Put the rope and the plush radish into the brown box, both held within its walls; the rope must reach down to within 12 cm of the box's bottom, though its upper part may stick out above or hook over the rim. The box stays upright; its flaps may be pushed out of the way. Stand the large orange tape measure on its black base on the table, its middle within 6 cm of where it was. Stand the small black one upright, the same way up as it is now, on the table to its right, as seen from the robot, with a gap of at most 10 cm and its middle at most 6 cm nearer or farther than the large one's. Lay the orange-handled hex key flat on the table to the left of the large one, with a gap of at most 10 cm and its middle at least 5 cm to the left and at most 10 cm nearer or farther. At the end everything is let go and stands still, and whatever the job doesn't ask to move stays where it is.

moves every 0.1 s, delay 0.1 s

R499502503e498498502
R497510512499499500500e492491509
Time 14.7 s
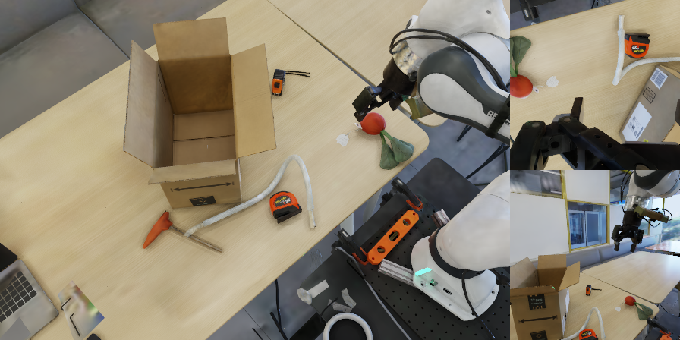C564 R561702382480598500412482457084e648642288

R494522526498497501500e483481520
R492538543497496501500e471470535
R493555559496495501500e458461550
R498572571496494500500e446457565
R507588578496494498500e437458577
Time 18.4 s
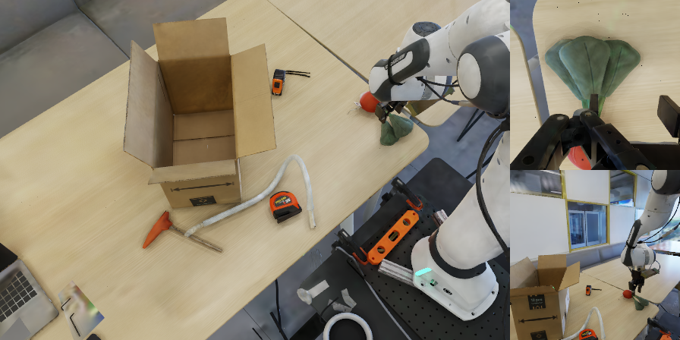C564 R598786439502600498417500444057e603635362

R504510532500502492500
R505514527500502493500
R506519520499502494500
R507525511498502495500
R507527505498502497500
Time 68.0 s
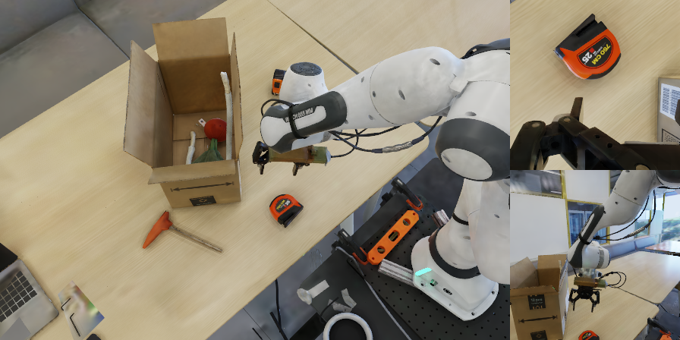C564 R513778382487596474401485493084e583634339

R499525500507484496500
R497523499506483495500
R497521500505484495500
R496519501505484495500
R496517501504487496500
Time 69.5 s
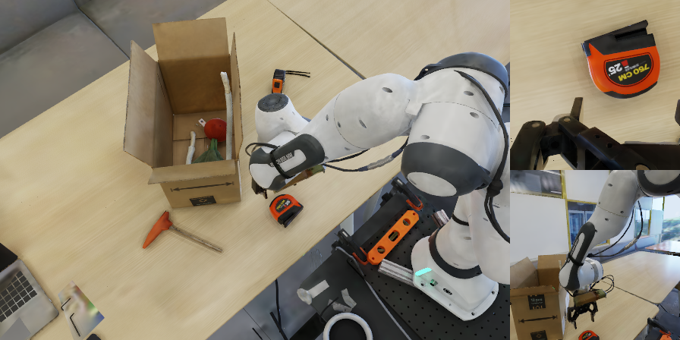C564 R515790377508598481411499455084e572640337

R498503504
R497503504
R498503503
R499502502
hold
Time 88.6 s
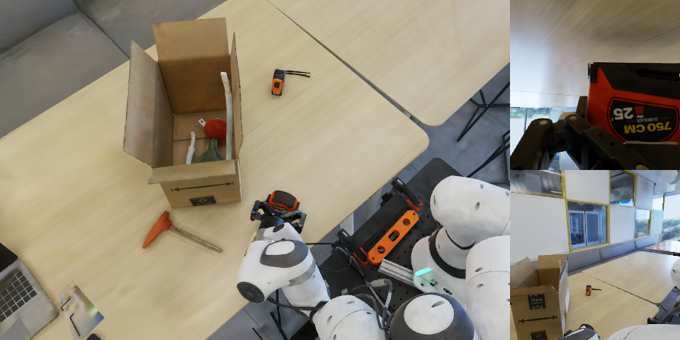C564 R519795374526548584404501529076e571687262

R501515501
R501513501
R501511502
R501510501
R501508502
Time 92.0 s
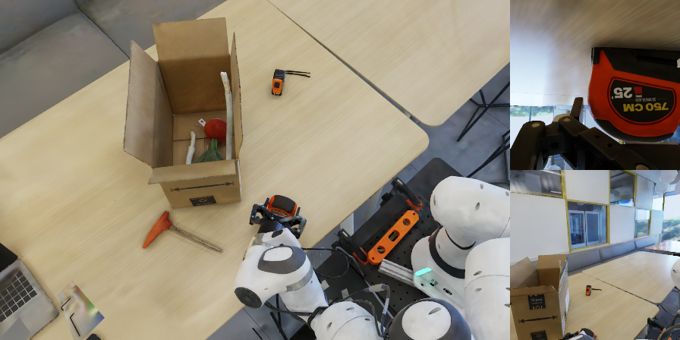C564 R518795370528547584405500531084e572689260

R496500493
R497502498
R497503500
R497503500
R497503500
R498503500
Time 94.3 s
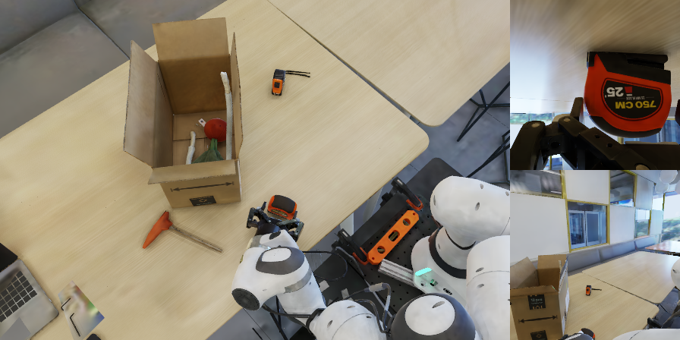C564 R516797370525555580405500530084e570682265

R507497503470501508500
R506488499469501509500
R506475498469500509500
R508466498469500509500
R511460503468500509500
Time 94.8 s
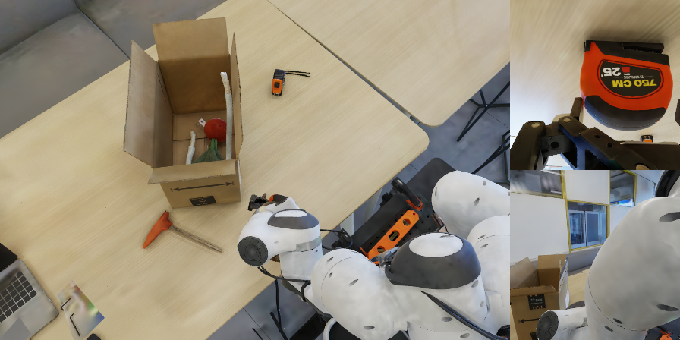C564 R516792374520578559405500532084e568661282

R513458507468499510500
R515462516472498508500
R515467522477497506500
R511477528483496504500
R508485533488496502500
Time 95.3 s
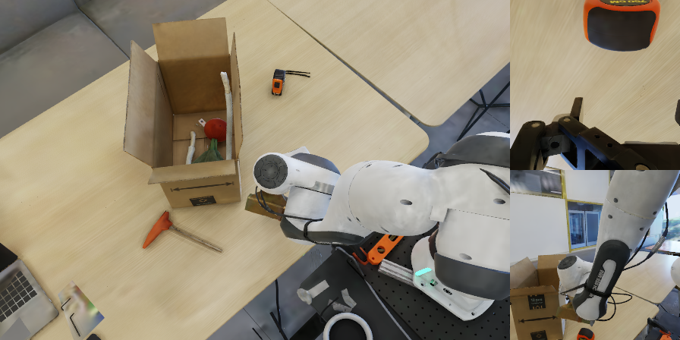C564 R520777384512593534405501532084e576640305

R505491536491496501500
R501494541495496500500
R497496544496496500500
R495498545498497499500
R495500532498497499500
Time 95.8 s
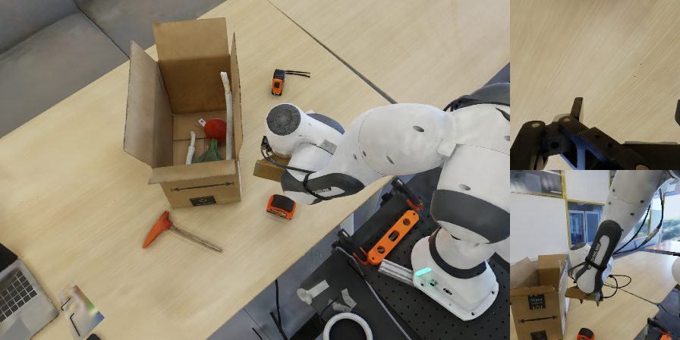C564 R522774400510596526405502530084e578635320

R495503532498498499500
R495505533497498499500
R495507539497498499500
R497507532498498498500
R498510535497498498500
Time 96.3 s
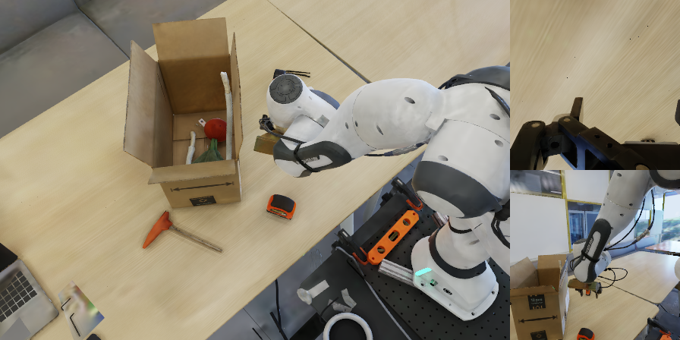C564 R522772414507597523404500529084e575637329

R497513536496497499500
R496515542495497499500
R497515533496498498500
R497517534495497499500
R495519534493497500500
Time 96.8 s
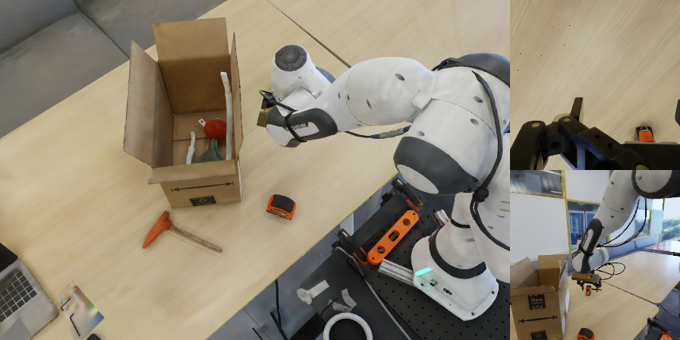C564 R522772428504598518404499528084e572640338

R494521539491496501500
R496520531493497500500
R495522533492496500500
R493525533491496501500
R491527537489495502500
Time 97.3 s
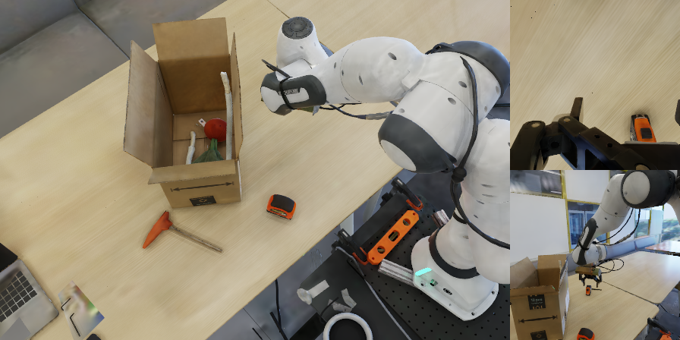C564 R522773442499599510403497525084e570644349

R492526529491496501500
R491529531490495501500
R488531532489495501500
R485533536488494501500
R486532528490495500500
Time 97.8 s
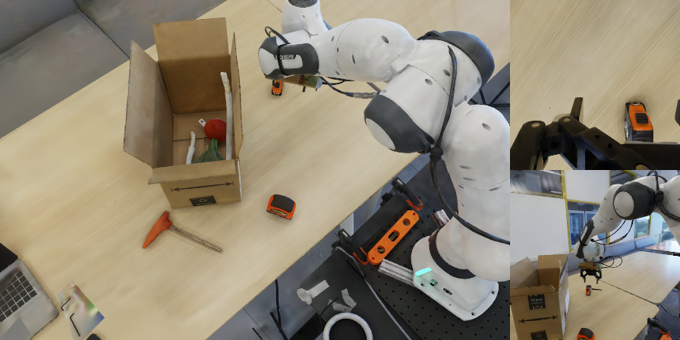C564 R523774457496600499403496522084e568651360

R485534530491495500500
R482536531491495499500
R480536533490494499500
R481535526492495499500
R482535524493495499500
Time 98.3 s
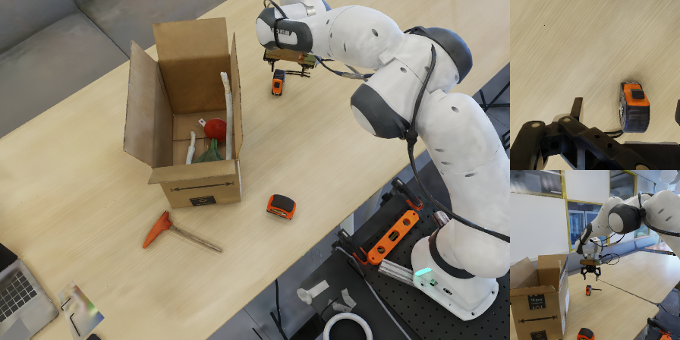C564 R522776471496600491402498519084e567662373

R482535519494496499500
R481533515495496499500
R482532511496496500500
R483531507496497500500
R484530503496497500500
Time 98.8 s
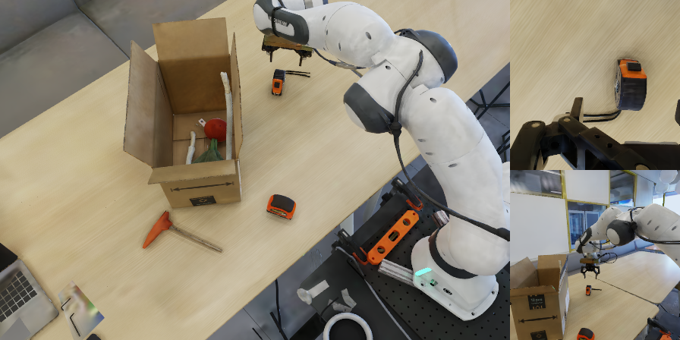C564 R521777480497599489402499518084e567673381

R484530500495497500500
R485530499495498500500
R485530498495498500500
R485530498496498500500
R485530495496498500500
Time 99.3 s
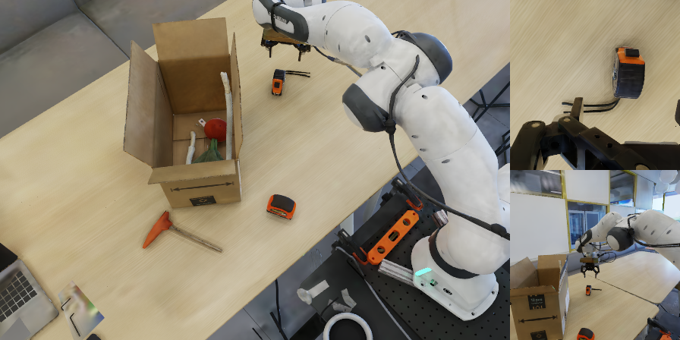C564 R521778485498599488401500516084e567678385

R485530491496499500500
R485530488496499500500
R486529487496499500500
R486529486496499500500
R487528485496499500500
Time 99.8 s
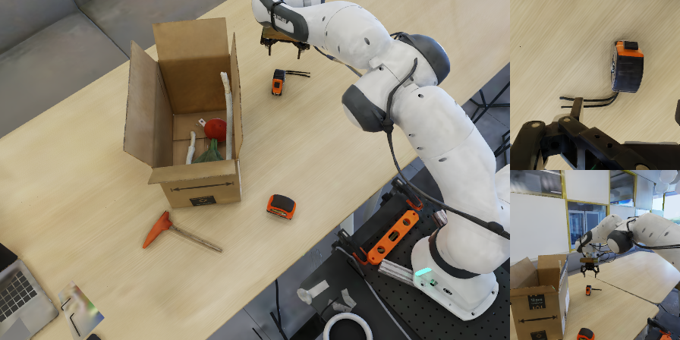C564 R520779486498599488401500516084e567682386

R489526488497500500500
R493520492
R497511496
R499502499
R500497501
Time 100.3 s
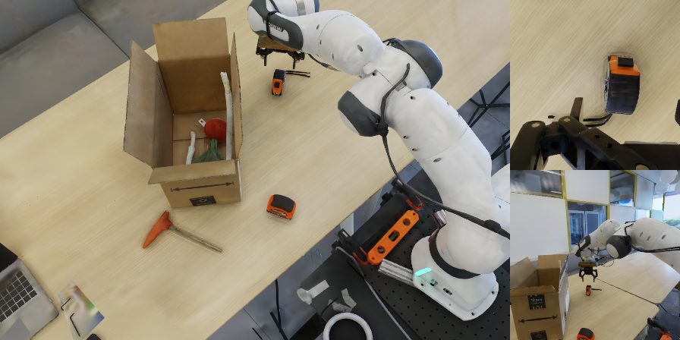C564 R517786483498599485401500515084e566686387

R501495501
R502496500
R503498499
R502498498
R502499497
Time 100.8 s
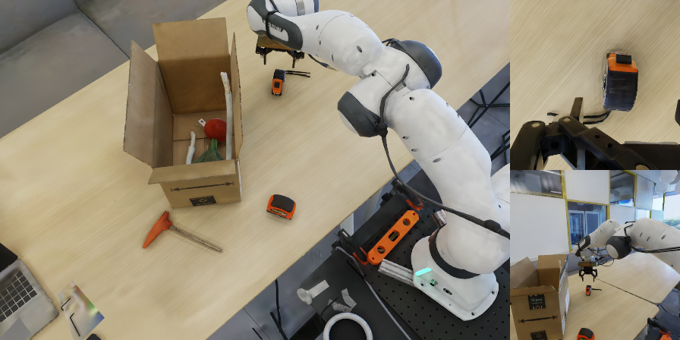C564 R517785484498599486401500515084e566686387

R501499497
R502499497
R502499497
R502499497
R501499498
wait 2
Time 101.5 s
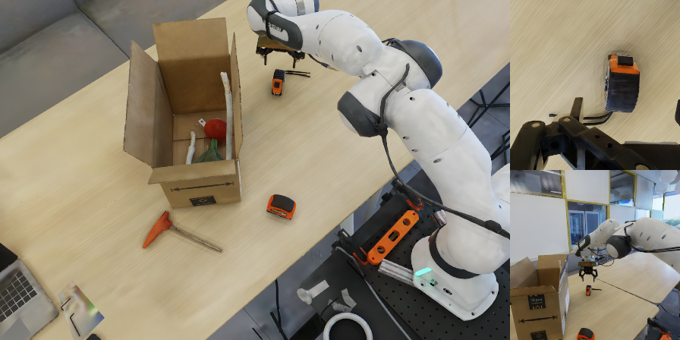C564 R517785483498599485401501516084e566686387

hold
hold
hold
hold
R500511502500504501486
R500522502500510501486
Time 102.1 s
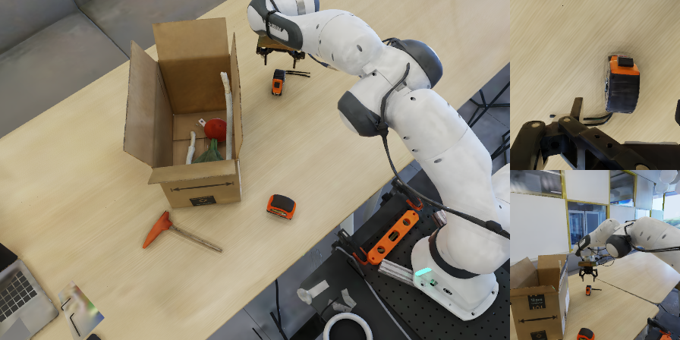C564 R517785483498599485401500516083e566685386

R499531502500510501488
R498535502501508501500
R497531503501504500500
R496528503
R495524504
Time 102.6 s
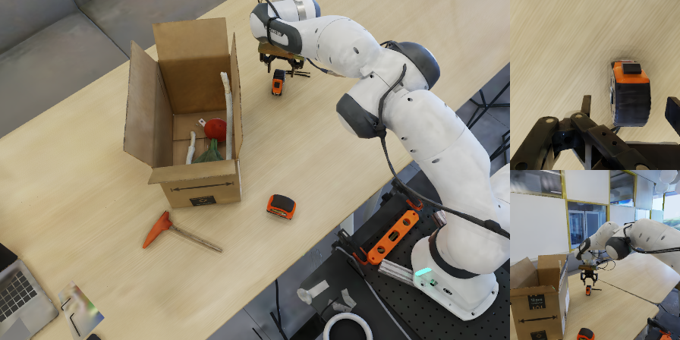C564 R518793481496599484403500524070e565687387

R494521504
R494518505
R494517505
R494516506
R494517506
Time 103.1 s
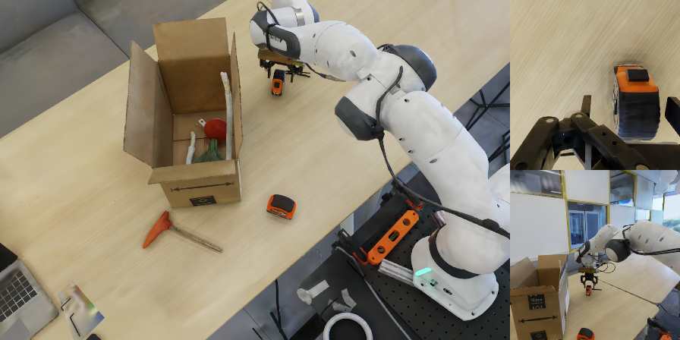C564 R518798480497599483403501524070e565690387

R494517506
R494516506
R494513506
R494510507
R494508507
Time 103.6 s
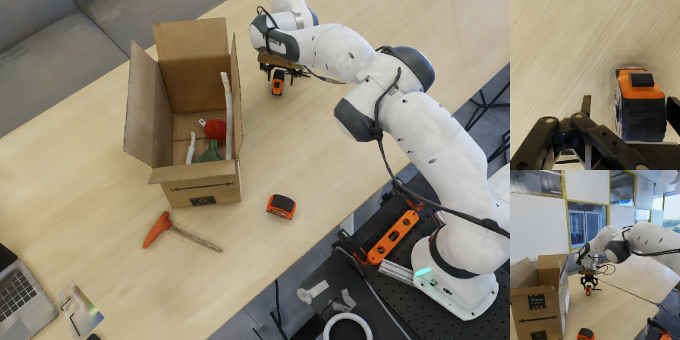C564 R518801480497599483403501525070e565691387

R494507507
R494507507
R495507507
R496505506
R498503505
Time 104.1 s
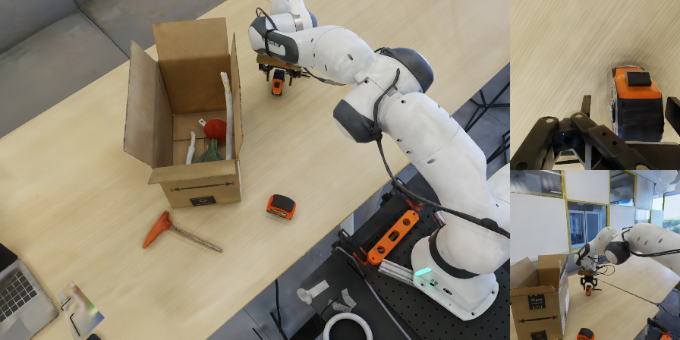C564 R517802481497599485403500525070e565693387

R499501504
R500499502
hold
R501498499
R500499498
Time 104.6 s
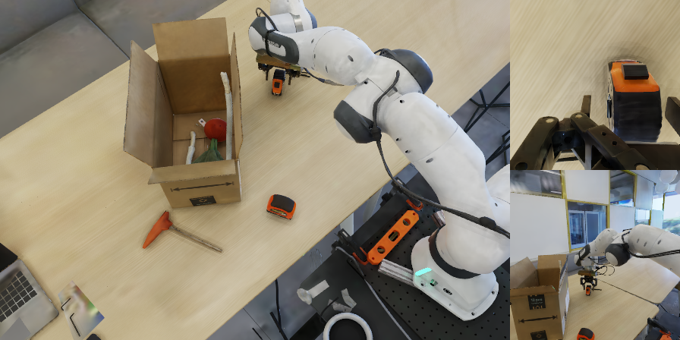C564 R517803482496599486403500525070e565694388

R501499497
R501499497
R501499498
R501499498
R501499498
R501499498
R501499498
R501499498
R501499498
R501499498
R501499498
R501499498
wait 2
R501499499500500500460
R501499499500500500460
R501499499500500500460
R501499499500500500460
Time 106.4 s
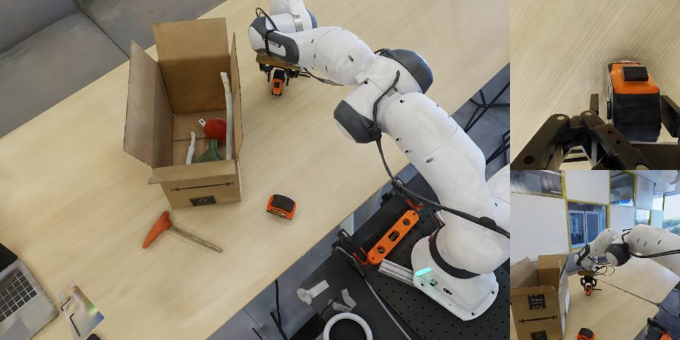C564 R517803482496599485403500525047e565694388

R501499499500500500460
R501499499500500500462
R501499499501500500464
R500499500501500500464
R500499501501500500464
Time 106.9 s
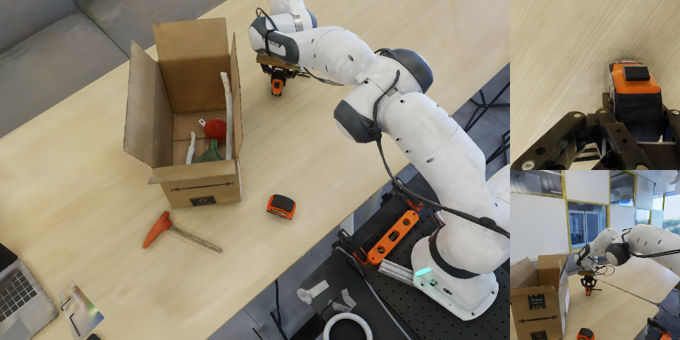C564 R517803481496599485403500525036e565694388

R500499502
R500499503
R500500504
R500500503
R500490502
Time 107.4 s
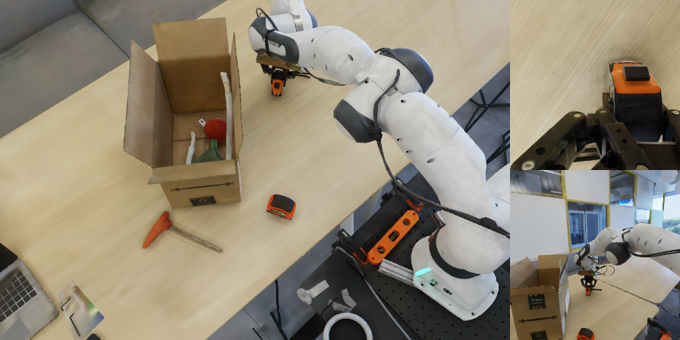C564 R517803481496599485403500526036e565692387

R500480501
R501467492
R503458483
R508454464
R512453449
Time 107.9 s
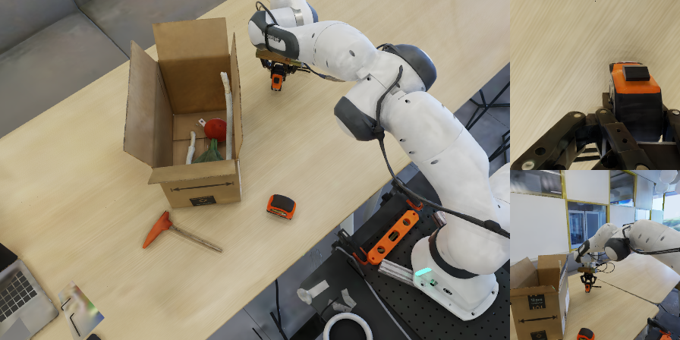C564 R517793480495599487404499526036e564684383

R515461442
R517469440
R519475442
R517484458
R516487460
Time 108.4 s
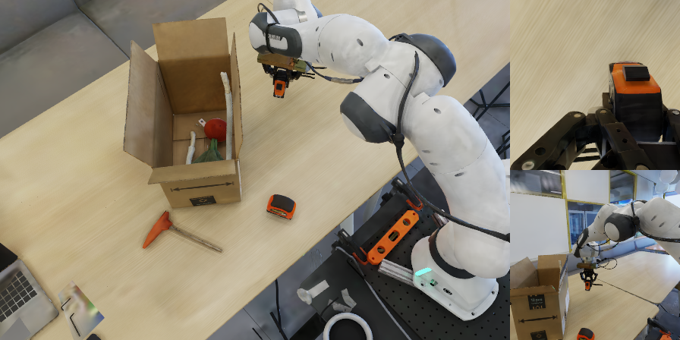C564 R519781461495599485404499527036e564664371

R516488461
R515487458
R512488468
R511488466
R511488465
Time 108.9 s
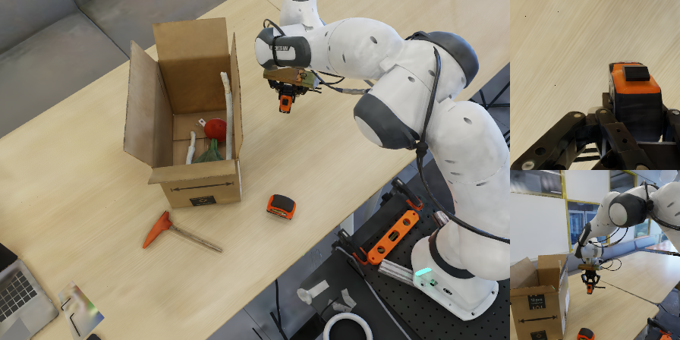C564 R522779446495599484403500526036e567653361

R512489461
R509490471
R508491469
R509492468
R510493464
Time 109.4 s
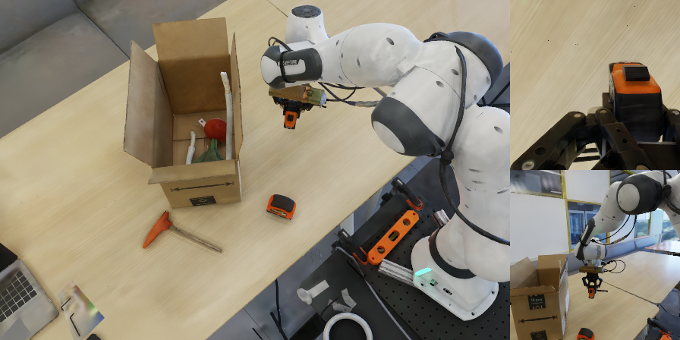C564 R525779431496599484403500524036e571645354

R507493474
R507494473
R507496472
R508498467
R505497477
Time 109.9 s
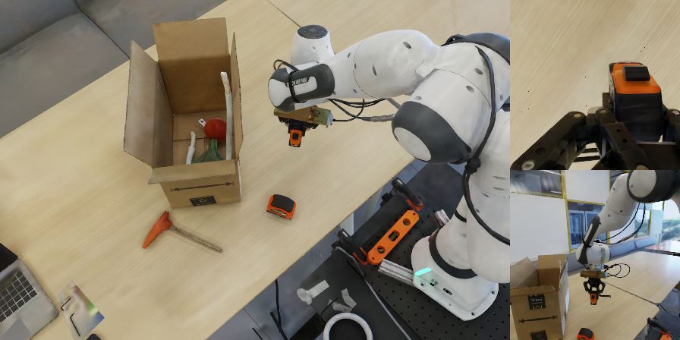C564 R529781416496599483403500524036e576639348

R504499476
R503502475503501501490
R504505471503502501490
R501503480502502501490
R499507479
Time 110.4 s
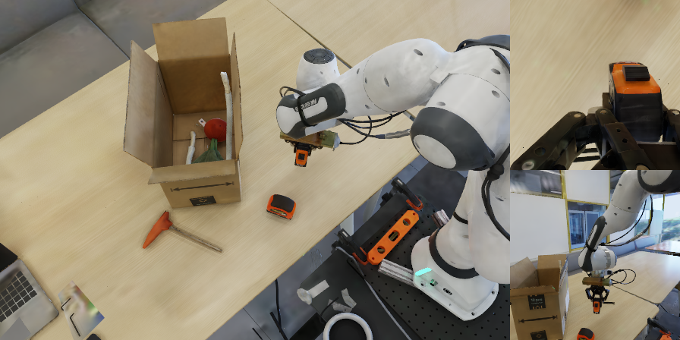C564 R533784402497599484403501523036e580636344

R497511479502502502490
R496516475502503502490
R494512483502502502490
R492515487502502502490
R491516493502502502490
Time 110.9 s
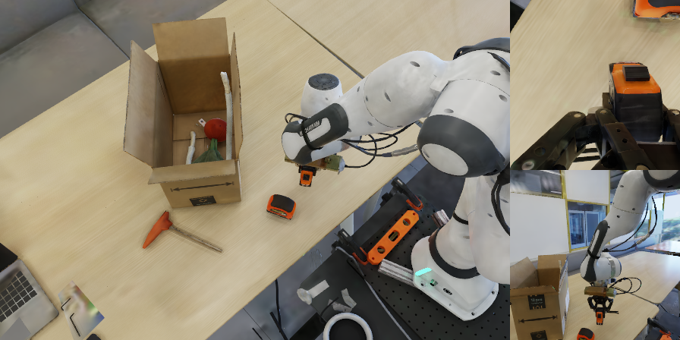C564 R535791390498599484403502524036e580636341

R490519497502501502490
R491519501
R490520506e480513510
R490519510e481514512
R489517513
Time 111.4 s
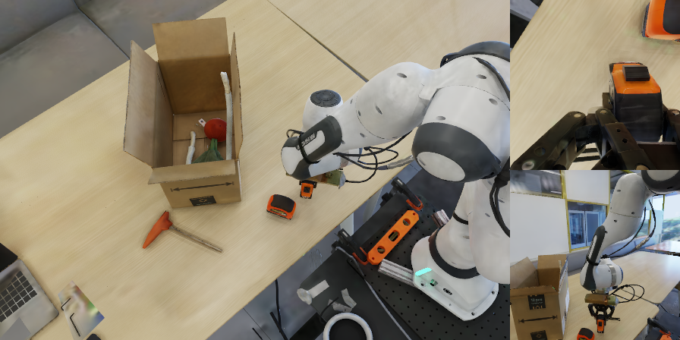C564 R536796385497599485403501524036e577637341

R489515515
R487512515
R485511515
R484512515
R483513515
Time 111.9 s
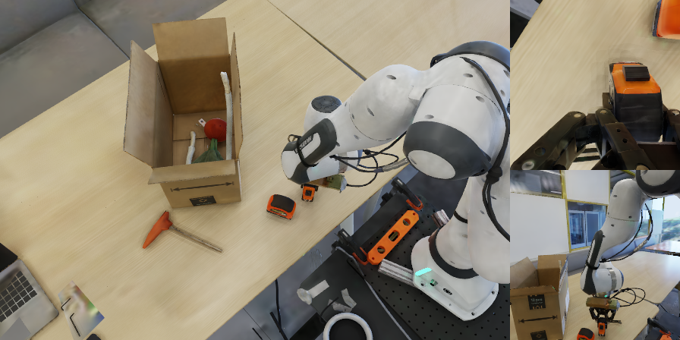C564 R537800384497599485403501524036e574639343

R483511515
R483509516
R482507516
R482505516
R482505515
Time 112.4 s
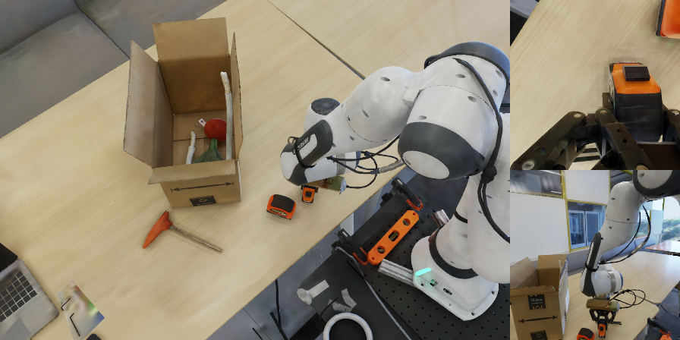C564 R537801384498599485403501524036e573640344

R483505515
R485504514
R488503511
R492502506
R495500501
